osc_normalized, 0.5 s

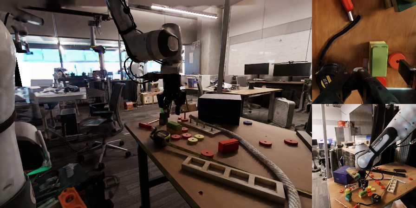R 534 134 80, 2 1 -100, 99 -12 2, 47. Camera 78 -308 255, 63 75 -20, 77 -64 -3

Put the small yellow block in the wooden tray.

[0.136, 0.317, 0.190, 0.001, 0.012, -0.116, 0.08]
